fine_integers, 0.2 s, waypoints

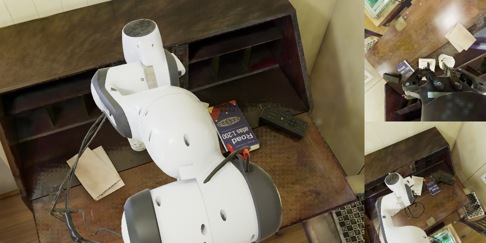R 488 -47 240, -1 -4 -100, 56 83 -4, 46. Camera -158 84 1198, 53 -17 -83, -32 -95 -1
48758,-4707,24039,9223,29951,-656,4604

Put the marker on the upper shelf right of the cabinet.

51853,-1445,21367,11025,29371,-264,4645
